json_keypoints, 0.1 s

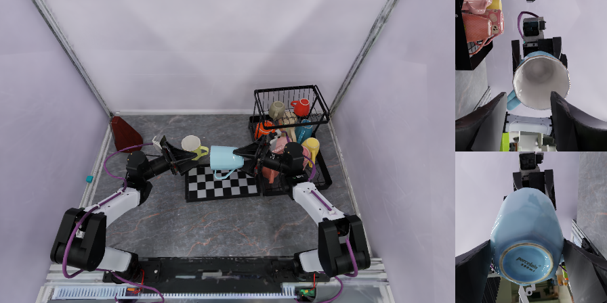R 329 -75 264, 41 91 -7, -10 -3 -99, 77. L 339 78 244, 50 -86 -1, 3 1 100, 48. Camera -94 -40 981, 53 0 -85, 0 -100 0
{"right": {"points": [279.4, -184.2, 272.7, 333.8, -73.7, 312.8, 324.3, -76.7, 215.9]}, "left": {"points": [278.5, 181.8, 244.7, 340.1, 78.5, 277.7, 338.0, 77.9, 209.8]}}

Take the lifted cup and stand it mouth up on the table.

{"right": {"points": [280.7, -184.2, 281.4, 331.8, -74.8, 316.4, 329.9, -75.6, 241.7]}, "left": {"points": [278.5, 181.8, 244.7, 340.1, 78.5, 277.9, 338.0, 77.9, 209.6]}}
